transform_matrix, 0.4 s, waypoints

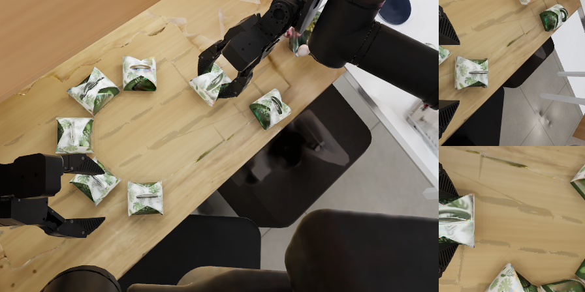R 416 32 58, -27 23 -93, 65 76 0, 55. L 151 237 158, 9 -67 -74, -99 -13 0, 70. Camera 112 215 841, 20 -25 -95, 6 -96 27
right matrix: -0.709 0.651 -0.271 0.416 0.608 0.759 0.233 0.032 0.357 0.000 -0.934 0.058; gripper: 0.055
left matrix: 0.097 -0.992 0.086 0.151 -0.735 -0.130 -0.665 0.237 0.671 0.001 -0.742 0.158; gripper: 0.070

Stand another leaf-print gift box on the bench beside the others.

right matrix: -0.710 0.650 -0.270 0.389 0.607 0.760 0.232 0.036 0.356 0.001 -0.934 0.060; gripper: 0.050
left matrix: 0.096 -0.992 0.087 0.151 -0.735 -0.130 -0.665 0.237 0.671 0.000 -0.741 0.158
